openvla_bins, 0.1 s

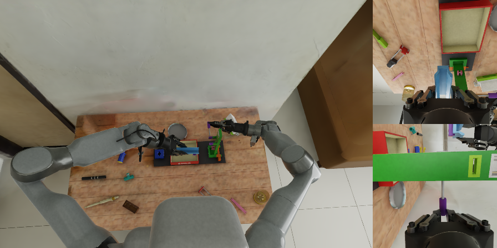R 121 -2 1225, -98 -15 16, -8 -45 -89, 13. L 0 126 1113, 67 32 67, -2 -89 45, 30. Camera 1272, 0 -44 -90

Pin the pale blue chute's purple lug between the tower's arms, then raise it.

128 128 128 128 128 128 0 131 125 128 128 128 128 0
